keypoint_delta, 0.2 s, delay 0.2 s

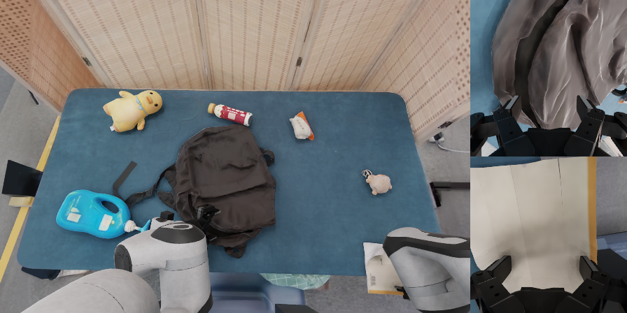R 506 875 -19, 0 100 1, -19 1 -98, 85. L -68 792 114, 46 82 34, 18 -46 87, 70. Camera 883, 0 92 39, 100 0 0

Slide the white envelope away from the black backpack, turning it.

R503483443487472548514517559 L519535516505496501501501495
